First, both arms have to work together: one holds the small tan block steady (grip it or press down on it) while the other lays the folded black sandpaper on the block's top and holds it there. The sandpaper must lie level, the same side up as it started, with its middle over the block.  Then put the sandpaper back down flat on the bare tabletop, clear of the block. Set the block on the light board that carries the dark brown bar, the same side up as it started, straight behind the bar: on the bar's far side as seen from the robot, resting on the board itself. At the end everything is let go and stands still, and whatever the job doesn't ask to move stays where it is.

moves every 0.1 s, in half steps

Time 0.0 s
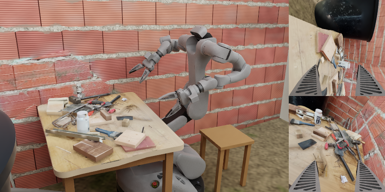C520 R486647762430564469436462567119e570613858 L531659641413537468465407489119e679619713

R495506490500494500463 L490508503496504501460
R490510481500490500463 L483514506492508499460
R488512481500488500483 L478518507488510498479e516516440
R487510483500488500500e507492505 L478516507485510499500e520514427
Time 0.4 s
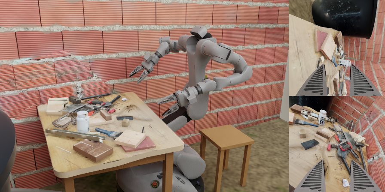C520 R484649758432564464431462562080e569615857 L527661642411535471465407494076e680622708

R487510483500490500500e506482506 L478516509485510499500
R492518480501490498500 L475516510486510497500
R493520478501488498500 L476512508486510497500e497520456
R489516477500488500500 L474512512487510500500e497518454
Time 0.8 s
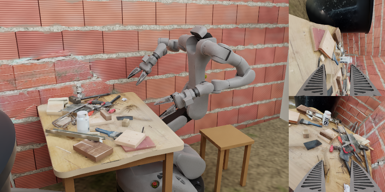C520 R482652754435564459427462556081e569613857 L523664645410534474464407505076e680625699

R487512478498488499500e502486505 L475512510485510499500
R491506484498492499500e502480507 L481510506490508498500
R497514486501492498500 L480508508490508498500
R492516480502488501500 L479510511488508498500
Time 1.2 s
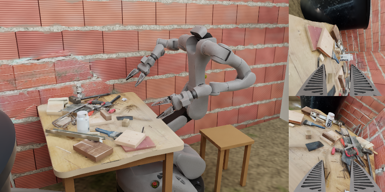C520 R480654751438564454423462551081e569611858 L519666646409533476463408513076e679628694

R491518478502488501500 L476510515486510497500
R491518478502488501500 L474512514486510497500
R491516478502486501500 L473512516486510497500
R495514483501490498500 L481508512490508498500
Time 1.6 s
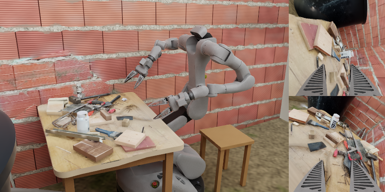C520 R478657746442564450419461544081e567609858 L514668649408533479463410522076e676632690

R495514485503492499500 L481508510490510498500
R492516480504488501500 L478512513487510500500
R492516476504486501500 L474514512485510499500
R493518478504486499500 L474514514486510497500
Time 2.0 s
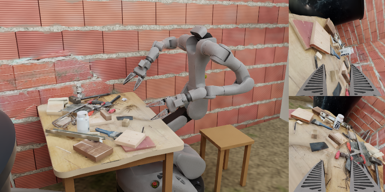C520 R476660742446565447416460536081e563607858 L510671652407532483464412531076e674635687

R491518478504486499500 L474512514486510497500
R495514483502490501500 L481510510488508498500
R496514482504490501500 L481512510488508498500
R497518478506488500500 L478514513488510498500
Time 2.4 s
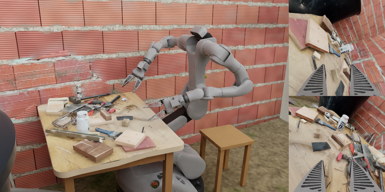C520 R475663739450566444413459528081e559605857 L506673654407532485464415539076e671638683

R494516476506486500500e467498490 L476514515485512499500
R490512475506484502500e468500488 L476512515485512499500
R480498474504486506500 L476514515486510497500
R488502481503490503500 L481510510490508498500
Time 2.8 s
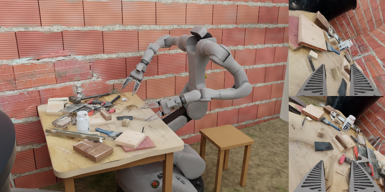C520 R474666734455568442411457518081e552603855 L501675657406532489467419548076e668641678

R494508481506490502500 L485508507490508498500
R493512478508488503500 L484510509486510497500
R494512475508486503500e463512484 L481512510485510499500
R477488470505486508500 L481512512485510499500
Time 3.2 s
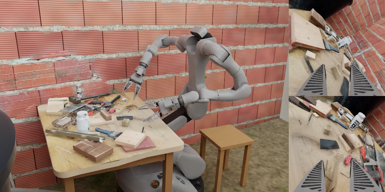C520 R476674731462573443409459508081e547603853 L498677659406532492469423555076e665642674

R466474464502484511500 L481512510486510497500
R465468472500490511500 L487508506490508498500
R469470474501492509500e473528482 L488508504490508498500
R480490474506488506500e475554474 L487508506486510497500
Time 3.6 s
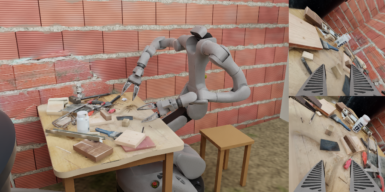C520 R474675727465574443410457498081e541607850 L496679660406533496471427562076e663643670

R477484464504486508500 L487508508485512499500
R478484462502488507500 L487510508485512499500
R481494470504488506500e478546467 L487512506486510497500
R487492478503492503500e488538474 L492506505490506498500
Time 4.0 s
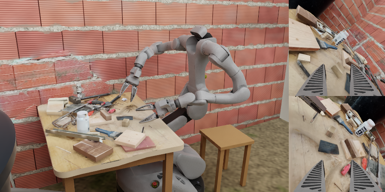C520 R471675722468575443412454489081e537616844 L493680661406534499475432569076e661644666

R494500476502492501500 L492506504487508500500
R494510476506486502500 L492508505485512499500
R489506472507484505500 L490508505484512498500
R486500469507486505500e476524466 L490508503482512498500
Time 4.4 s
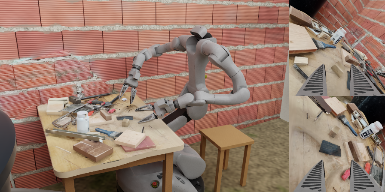C520 R471678718473578444414454478081e533620839 L491681663406534503480439576076e658643661

R489498472503488503500e482522472 L492506504486510497500
R494504475505486504500 L492508505484512496500
R496512477509480503500 L490508505480514497500
R491506471511478504500 L490508505477516498500
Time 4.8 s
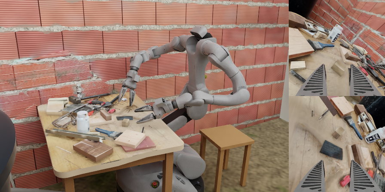C520 R471681714478581446418455465081e528623834 L490682664407536507486448584076e656643655

R489498479507486505500 L493506502485512499500
R491498478507482505500 L493508502482516498500
R495512479512474507500 L490510503474520497500
R492502480511480506500 L492506497477516498500
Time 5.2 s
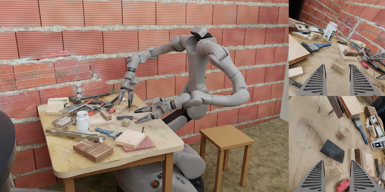C520 R470683710483585450425456450081e523624828 L488683666409538513495459591076e652640648

R493498478512478507500 L494506500478518496500
R495506479516470508500 L494508500472522496500
R493502478518468509500 L492506497465526496500
R492500480520468509500 L494508500465526496500
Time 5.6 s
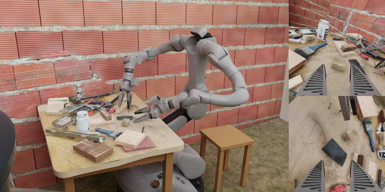C520 R470686708489590458439461431081e517622820 L487685667412544519509476597076e647636638

R494498481520468509500e450462456 L494506500467526497500
R494496483520468509500e451454459 L494506498467526497500
R482482485517470511500 L493506495467524497500
R488488487517470511500 L491506495469522497500
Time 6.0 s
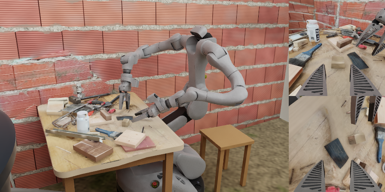C520 R470687706492595470458469414081e509616811 L486686669417550525526496596076e641630629

R495496490514476507500 L491504495481514499500
R496498488511484506500e474460478 L492504493492504499500
R497500490509486505500e474454484 L492506497
R486484486506486506500 L491506497
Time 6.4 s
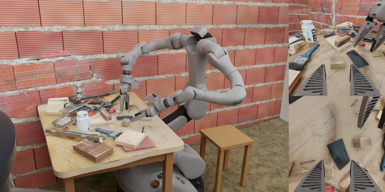C520 R470688705492597477470476408081e504611806 L485687670419552526530500595076e637628627

R492492487506486506500 L491506495
R501502492509486505500 L492506493
R500502494511486504500e480460474 L492506493
R498502493511486504500e476450472 L491506495
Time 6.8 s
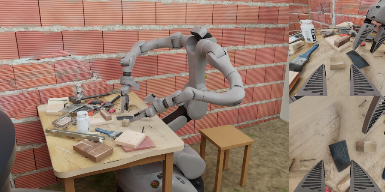C520 R470690705492598484480482404081e501607801 L484688670419552526530500595076e636629627

R487486484508484507500 L491506495
R493490485508484507500 L492506493
R500500494507490505500 L495504492
R499502496509490505500e487460476 L494504494
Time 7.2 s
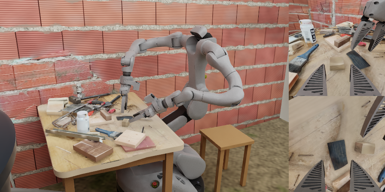C520 R470690703490599488489487401081e499602796 L483688671419552526530500595076e635630627

R499502497511488504500e483450470 L494506494
R490486486508488507500 L495506492
R494492487511484506500 L496504492
R499502496515480505500 L496502492
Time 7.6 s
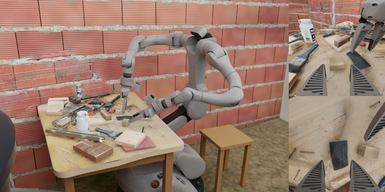C520 R470690702488599495499495400081e497595790 L482689671419552526530500595076e634630627

R498500495515482505500e492456457 L498502493
R499500496509488503500e492450469 L498502493
R493486485502494505500 L498502493
R498494489501496503500 L499502496
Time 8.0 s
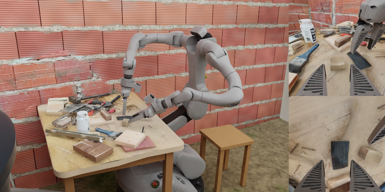C520 R469690701486599500507501400081e496589784 L482689670418552525530501595076e634630627

R504502495e498468489
R505502498e497460490
R495490490
R496494492
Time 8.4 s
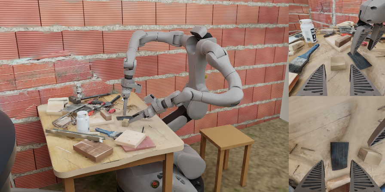C520 R470691701486599501507502400081e495585782 L482689670418552525530501595076e634630627

Re499488497
Re499488497
R497494497
hold
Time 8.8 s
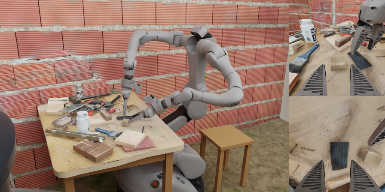C520 R470691701486599501507502400081e495584782 L482689670418552525530501595076e634630627

hold
R503506499 L495506502
R503512499 L492512505
R502514501 L490510503
R501514503e500478489 L491504501
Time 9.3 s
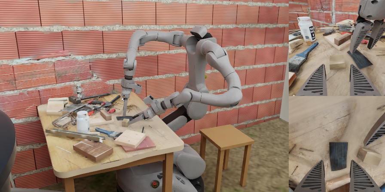C520 R471693701486599500507501400081e495584781 L481692671419553525530501595076e633631627

R501514503e500474489 L491500501
R493500495 L491500501
R497504497 L491500501
R500508500 L492500504
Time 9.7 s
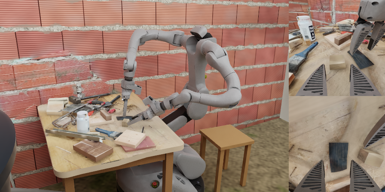C520 R470693700486599500507501400081e495581780 L481693671419553525530501595076e632632628

R501510503e500486494 L492500504501498503500
R503514503e501484492 L493500502
R497504497 L493500502
R498504499 L493500502
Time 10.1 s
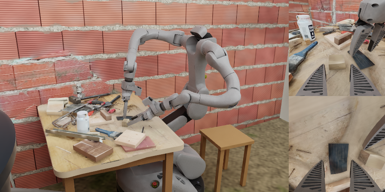C520 R470695700486599500507501400081e496580778 L480694672419553524529501596076e631633628

R499508502 L491500501
R501510503 L491500501
R501512503 L493500502
R501510504 L495498502
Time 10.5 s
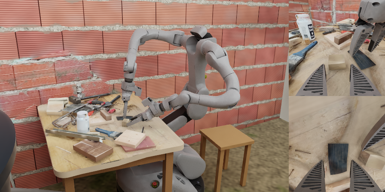C520 R470696700486599500507501400081e496580778 L479695672419553524529501596076e630634629

R501510504e500488494 L493498502
R501510503e500488494 L493498502
R497502497 L494498500
R498504499 L494498500
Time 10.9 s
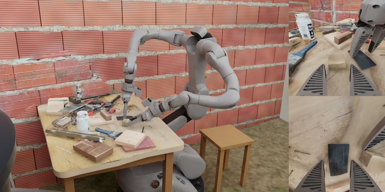C520 R470697700486599500507501400081e496579777 L478696672418553524529501596076e630634629

R501506503 L493498502
R501508503 L495498502
R501508503 L495498502
R501510503 L493500502
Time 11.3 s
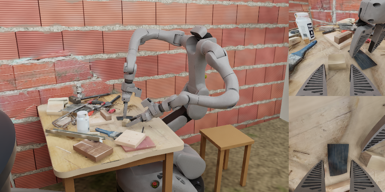C520 R470698700486599500507501400081e496579777 L478697672418553524529501596076e629635629

R501510504 L493498502
R501510504 L493498502
R501510504 L494500504
R501510504 L495498502
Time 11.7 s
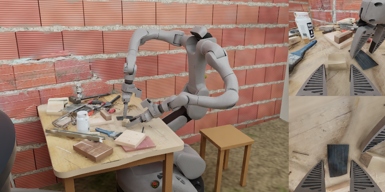C520 R471699700486599500507501400081e496580777 L477698672418553524529501596076e629635629

R501508504 L495496502
R499506504 L497494503
R499506504 L497494503
R499506504 L497494501
R499506504 L497494503
